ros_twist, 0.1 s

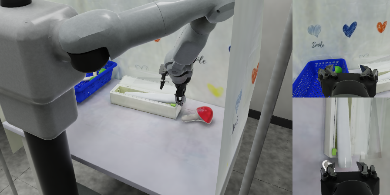R 549 -268 100, 48 7 -87, 85 20 49, 72. L 418 217 221, 96 -14 -25, -15 -99 0, 89. Camera -493 -652 840, 73 40 -56, 48 -88 0

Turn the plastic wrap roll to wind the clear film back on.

right_twist: {linear: {x: 0.008, y: 0.000, z: -0.014}, angular: {x: 0.13, y: -0.84, z: 0.15}}
right_gripper: {position: 0.072}
left_twist: {linear: {x: 0.000, y: 0.000, z: 0.000}, angular: {x: 0.00, y: 0.00, z: 0.00}}
left_gripper: {position: 0.089}
